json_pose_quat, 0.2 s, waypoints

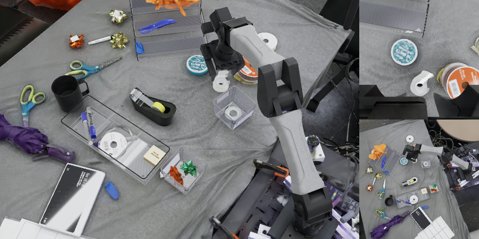R 447 -291 65, 25 -18 -95, -58 -82 0, 66. Camera 55 479 1151, 32 -43 -85, -80 -59 0
{"arm": {"position": [0.447, -0.291, 0.065], "rotation": [0.050, 0.941, -0.298, 0.151], "gripper": 0.066}}

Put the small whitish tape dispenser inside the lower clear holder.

{"arm": {"position": [0.450, -0.292, 0.053], "rotation": [0.048, 0.945, -0.287, 0.152]}}
